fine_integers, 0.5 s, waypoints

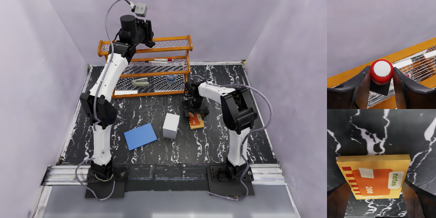R 306 -159 15, -2 0 -100, 17 -99 0, 80. L 602 91 367, 92 -36 -15, -35 -93 6, 35. Camera -128 12 853, 51 1 -86, 0 -100 -2
30585,-15913,1474,31299,2649,-292,7973,60206,9056,36706,21673,-3397,18356,3461

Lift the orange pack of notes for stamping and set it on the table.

30585,-15913,1474,31299,2649,-292,3919,59994,9071,36718,21773,-3400,18240,0
